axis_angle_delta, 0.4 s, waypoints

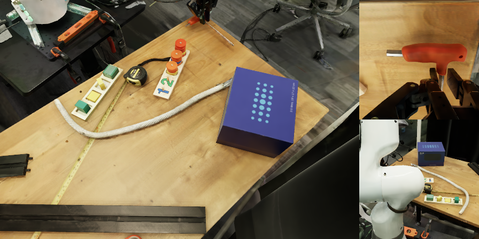R 484 336 49, 16 -1 -99, 17 98 2, 15. Camera 878 -259 644, -29 34 -89, 76 65 0

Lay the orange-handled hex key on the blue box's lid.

position: 2.0 -1.9 10.7; rotation: -0.36 0.89 0.30 1.9; gripper: 0.0
